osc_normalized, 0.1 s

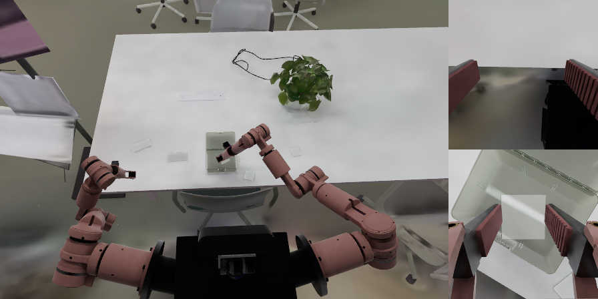R 504 -3 76, 28 26 -92, 49 -87 -9, 46. L 385 453 140, 27 2 -96, 2 -100 -2, 81. Camera -112 32 1236, 49 -3 -87, -5 -100 1

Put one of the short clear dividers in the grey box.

[0.002, 0.001, 0.001, 0.000, 0.000, 0.000, -0.04, 0.000, 0.000, 0.000, 0.000, 0.000, 0.000, -1.00]
